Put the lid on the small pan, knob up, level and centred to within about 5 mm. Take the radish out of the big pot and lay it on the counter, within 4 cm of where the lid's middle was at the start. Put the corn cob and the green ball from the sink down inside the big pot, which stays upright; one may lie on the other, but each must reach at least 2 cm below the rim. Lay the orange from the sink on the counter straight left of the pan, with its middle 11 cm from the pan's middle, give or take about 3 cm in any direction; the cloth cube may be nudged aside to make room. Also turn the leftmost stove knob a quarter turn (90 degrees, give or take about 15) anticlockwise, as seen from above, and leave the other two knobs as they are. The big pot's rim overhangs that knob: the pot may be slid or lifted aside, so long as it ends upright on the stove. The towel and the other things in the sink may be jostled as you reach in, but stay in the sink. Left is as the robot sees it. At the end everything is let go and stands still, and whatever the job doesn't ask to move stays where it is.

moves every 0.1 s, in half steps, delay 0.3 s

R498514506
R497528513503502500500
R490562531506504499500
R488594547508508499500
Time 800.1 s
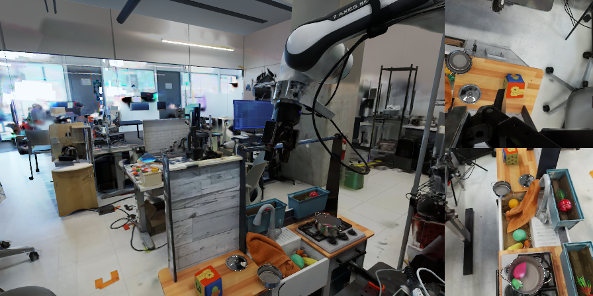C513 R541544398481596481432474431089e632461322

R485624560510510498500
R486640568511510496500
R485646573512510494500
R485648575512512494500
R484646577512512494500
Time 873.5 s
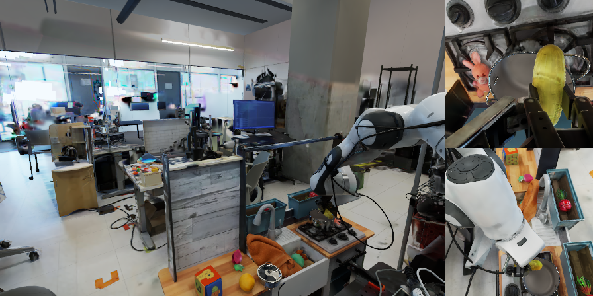C513 R637642515506593536405516474028e625519397

R486570558516502508490
R484554541513502506490
R485540534511502506490
R486526530509502505490
R488520527508502506490
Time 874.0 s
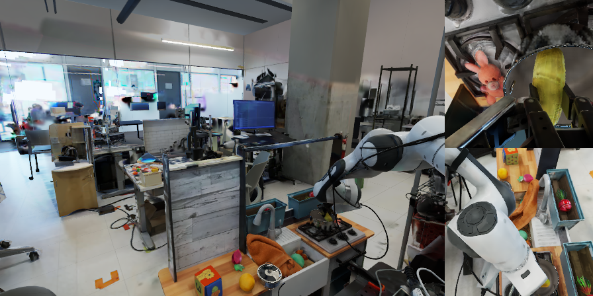C513 R641656523503591541403513479028e632535401

R486506520506502505490
R484496513505502504490
R483488512503502505514
R483484512503502505511
R483484512503502505511
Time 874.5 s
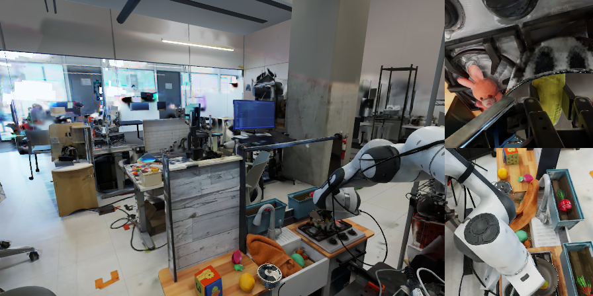C513 R642662524503591541403513479028e632542401

R483484512503502505505
R483484512503502505500
R483484512503502505500
R482486509
R485490506
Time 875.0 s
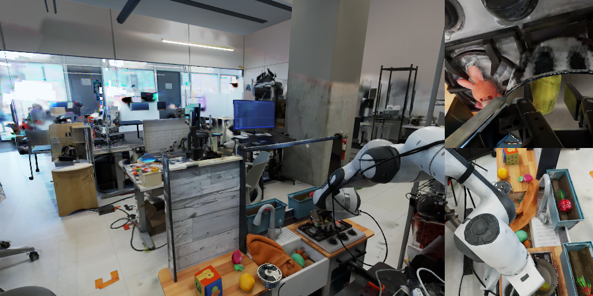C513 R642661524503591542403512479039e632542401

R490492502
R496496499
hold
hold
hold
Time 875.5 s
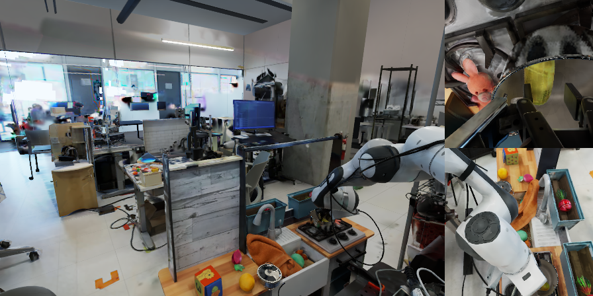C513 R640660525501590543403510480039e632542401

hold
hold
hold
hold
hold
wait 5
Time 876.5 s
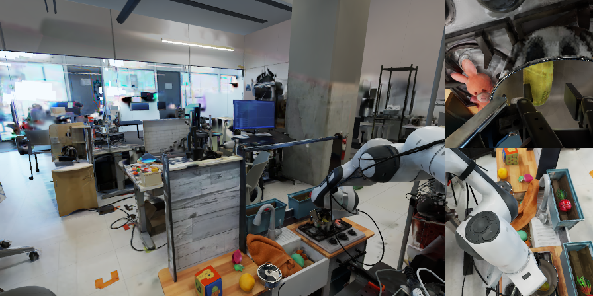C513 R640660525501590543403510480039e632542401

hold
hold
R500484487
R499468473497500497500
R495444468
R494424467
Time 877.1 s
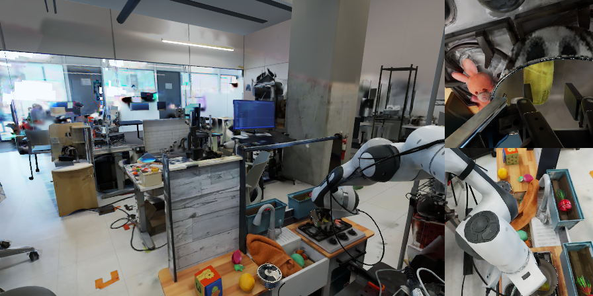C513 R640659525501590543403511480039e631539401

R488410470
R484408472497504503500
R462432446491510508537
R441460421483518512537
R414486394475526518535
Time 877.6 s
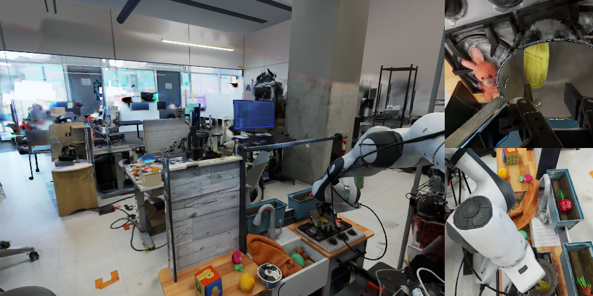C513 R639647522502590543403511480039e629528399

R397498377469530522526
R389502371468534523517
R390500369467536525507
R398508375469538526500
R404516383470538530500
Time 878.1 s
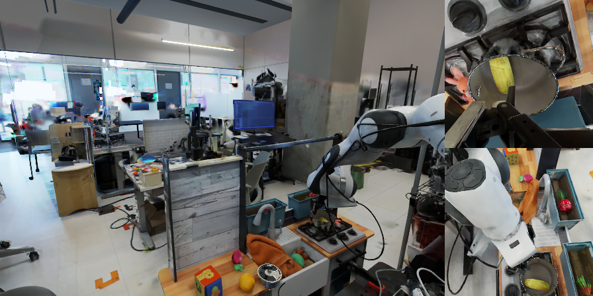C513 R624643507497594533400500492077e623514395

R424540407473536530500
R439562429476534529500
R456580456480532528500
R466594478483530527500
R477586497487526523500
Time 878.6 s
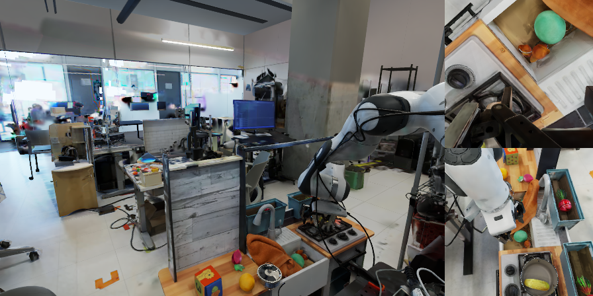C513 R607649486488597520402484515077e618508392

R481574510492520519500
R483546525496514515500
R482526532498510512500
R484514536501508508500
R483508533501506508500
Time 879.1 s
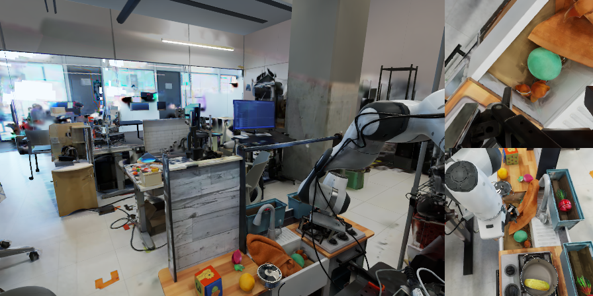C513 R604662478480597513407477529077e621512394

R485508531501506508500
R487510528499506507500
R490510525501504506500
R494506521
R494502513
